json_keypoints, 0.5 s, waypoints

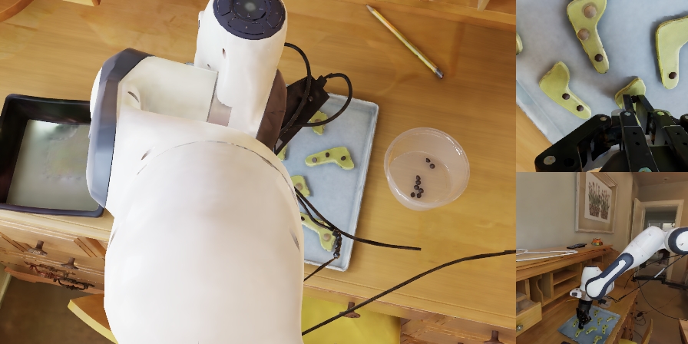R 700 76 28, 10 16 -98, -83 56 1, 6. Camera 323 -14 843, 36 3 -93, 8 -100 0
{"arm": {"points": [688.3, 56.6, 146.0, 711.2, 68.4, 28.1, 689.3, 83.1, 28.3]}}

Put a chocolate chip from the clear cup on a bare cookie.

{"arm": {"points": [685.6, 26.8, 177.2, 716.1, 33.5, 59.5, 682.6, 57.7, 59.4]}}
